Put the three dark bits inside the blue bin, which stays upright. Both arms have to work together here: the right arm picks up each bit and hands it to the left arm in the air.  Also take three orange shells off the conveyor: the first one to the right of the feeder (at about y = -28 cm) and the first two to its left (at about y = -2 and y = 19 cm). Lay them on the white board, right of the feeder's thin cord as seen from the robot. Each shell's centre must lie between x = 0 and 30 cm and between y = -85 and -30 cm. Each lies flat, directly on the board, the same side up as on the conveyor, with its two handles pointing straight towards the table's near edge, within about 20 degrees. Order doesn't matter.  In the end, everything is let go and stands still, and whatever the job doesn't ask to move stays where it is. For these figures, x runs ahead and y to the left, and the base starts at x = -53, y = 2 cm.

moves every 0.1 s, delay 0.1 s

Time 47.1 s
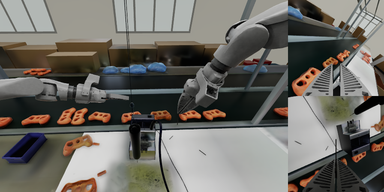C533 R543591353473593524409467525002e628494276 L479592384585538537553448433020e385518281 E500533

R502501499
hold
hold
hold
hold
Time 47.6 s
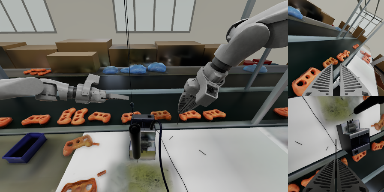C533 R543590353473593524410467527002e628494276 L479592384585538537553448433020e385518281 E500533

L506500498499501498500e501500503
L523498493496503496500e505499512
L544494486492507494500e512495524
L563490476488511493500e520491535
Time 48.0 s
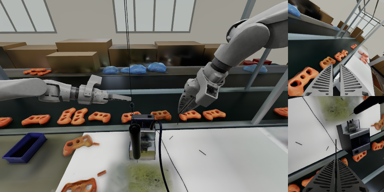C533 R543590353473593524410467527002e628494276 L485592382587536533549443434020e387517284 E500533

L574488467485514493500e528485543
L577487459482516495500e537478546
L574488454481516498500e546471546
L566490452481515502500e553465542
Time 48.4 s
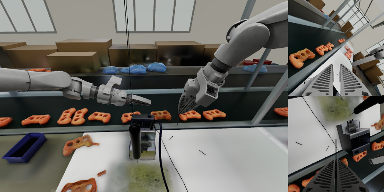C533 R543590353473593524410467527002e628494276 L513589367594533508532424443020e399511300 E500533

L553492455482513505500e558461534
L540494462484510508500e561459526
L529497471486507511500e562459517
L519497481489505512500e560462509
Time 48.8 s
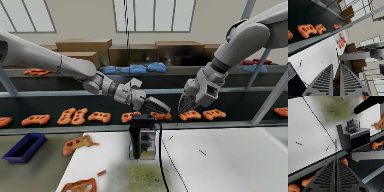C533 R543590353473593524410467527002e628494276 L531588350591539485531413461020e420498312 E500533

L511498489492503511500e554467503
L506498496495500510500e545473498
L504498500498499508500e533479496
L502497501499500505500e520488496
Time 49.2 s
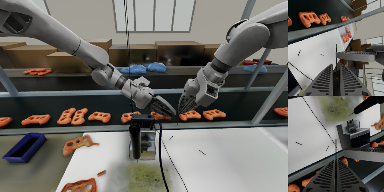C533 R543590353473593524410467527002e628494276 L535588346584549479543414471020e439486314 E500533

L501498501e509495499
hold
hold
hold
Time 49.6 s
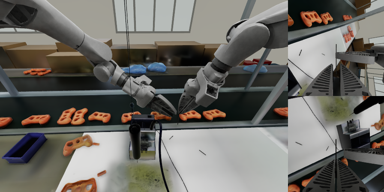C533 R543590353473593524410467527002e628494276 L536588346583552478545416471020e444484314 E500533

hold
L506504499500500500495
L510507497500500500495
L512508497
L511507496
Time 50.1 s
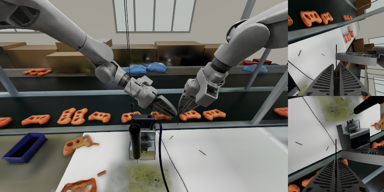C533 R543590353473593524410467527002e628494276 L538589346583552478546416471015e445484314 E500533

L509506497
L507505497
L506504497e496504502
L506504497e495504502
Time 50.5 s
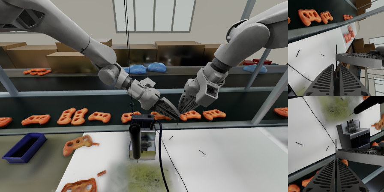C533 R543590353473593524410467527002e628494276 L541591345583552478545416471015e446485315 E500533

L505505498
L505505497
L504503498
L503502499500500500495
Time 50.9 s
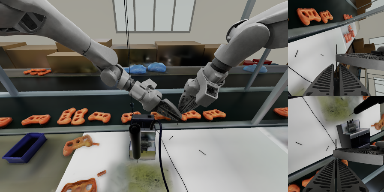C533 R543590353473593524410467527002e628494276 L542592345583552478546416471015e445487315 E500533

L502501499500500500495
L502500500500500499495
L502500500500500499495
L501500500501500500495
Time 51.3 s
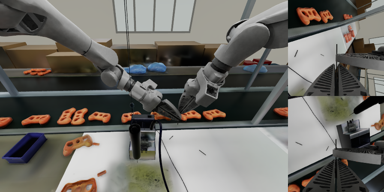C533 R543590353473593524410467527002e628494276 L542592345583552478545416472006e445487315 E500533

hold
hold
hold
hold
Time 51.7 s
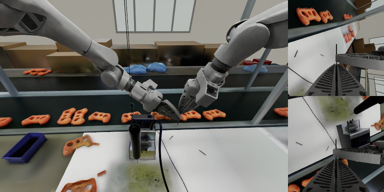C533 R543591353473593524410467527002e628494276 L543592345583552479546416471002e445487315 E500533

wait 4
R500500500500500500514
R500500500500500500512
R500500500500500500507
hold
hold
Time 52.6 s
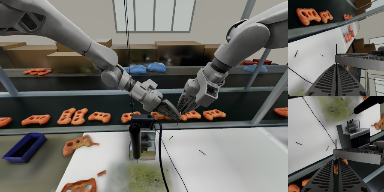C533 R543591353473593524410467527013e628494276 L543592345583552479546416471002e445486315 E500533

hold
R501495499
R503489498
R504486496
R504485496
R502491498e504508497
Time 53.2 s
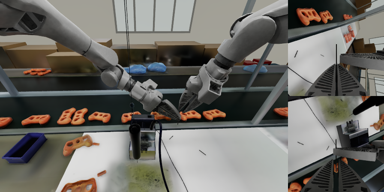C533 R545587352473593524410467528013e629494274 L543592345583552479546416471002e445486315 E500533

R501497499e503508500
hold
hold
hold
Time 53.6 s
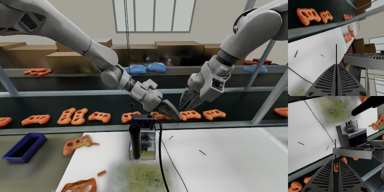C533 R545585352473593524410466528013e629496273 L543592345583552479546416471002e445486315 E500533

hold
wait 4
L495501504e497501500
L480503515502499502500e490500499
L457507529505497506500e480498496
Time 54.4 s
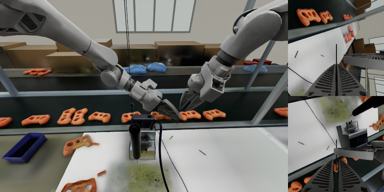C533 R545585351473593524410467528013e629496273 L542592345583552479545416471002e445487315 E500533

L433510543508494510500e470496493
L409512554510492512500e461496489
L387513558510490515500e455498485
L366516556509487518500e451500481
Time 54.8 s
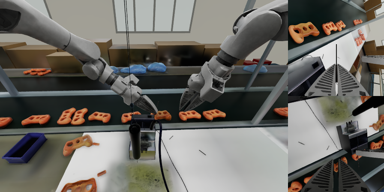C533 R545585351473593524410467527013e629496273 L512597363575566492559428465002e432486312 E500533

L347519547507484520500e448503477
L402511526504489511500e467503484
L395512515502487512500e468505482
L355521506501484518500e460508475
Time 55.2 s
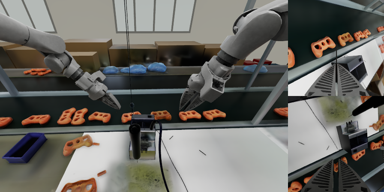C532 R544583354473593524409467526013e630494277 L467601379560580509578444471002e417484307 E500533

L391516501500487513500e470507481
L395516488498486511500e471509479
L362524470496482516500e466514472
L400519473496486511500e475510479
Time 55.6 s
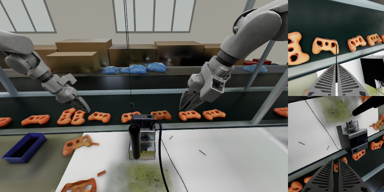C532 R544583354473593524409467526013e630494277 L414610377537591518593465488002e404488298 E500533

L413518464495486509500e478511479
L394524446493484512500e475515474
L386530428491482513500e474519471
L414525433492484509500e480517475
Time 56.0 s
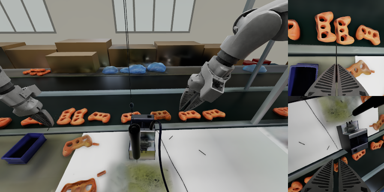C532 R544583354473593524409467526013e630494277 L372619358516597515598482511002e394493288 E500533

L441518447493488506500e486514482
L466511465495493504500e492509490
L487506483498497501500e497504496
L496501494
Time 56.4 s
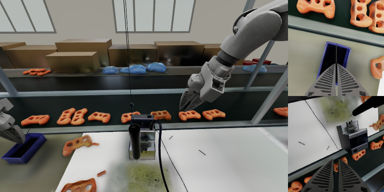C532 R544583354473593524409467526013e630494277 L351625340507599509596491525002e389498282 E500533

hold
hold
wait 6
L500513500e500506505
L500535497e499517509
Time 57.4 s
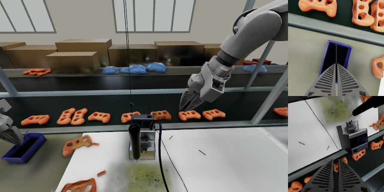C532 R544583354473593524409467526013e630494277 L350626340507599509596491525002e389499281 E500533

L499541494e499521509
L500526493e499514505
L500509496
hold
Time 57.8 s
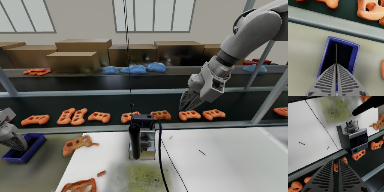C532 R544583354473593524409467526013e630494277 L350637338507599509596491525002e388503284 E500533

hold
L502500502
L502500502
L501500501
hold
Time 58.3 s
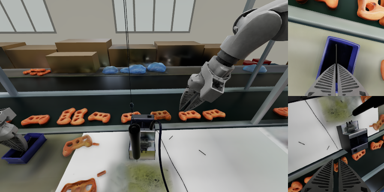C532 R544583354473593524409467526013e630494277 L350637338507599509596491525002e388503284 E500533

hold
L500500500500500500519
L500500500500500500519
L500500500500500500513
hold
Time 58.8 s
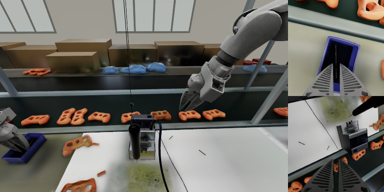C532 R544583354473593524409467526013e630494277 L350637338507599509596491525018e388503284 E500533

hold
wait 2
L500477500
L500453500
L500463502
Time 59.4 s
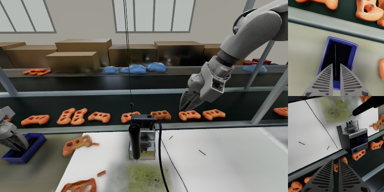C532 R544583354473593524409467526013e630494277 L350632338507599508596491525019e388502282 E500533

L500485504
L498499498
L498501496
L498501496
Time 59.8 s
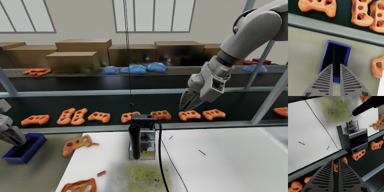C532 R544583354473593524409467526013e630494277 L351625339507599510596490525019e388498280 E500533

L497500496
L498500497
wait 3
R501503502498501500500e498499504
R505514508496505499500e494495512
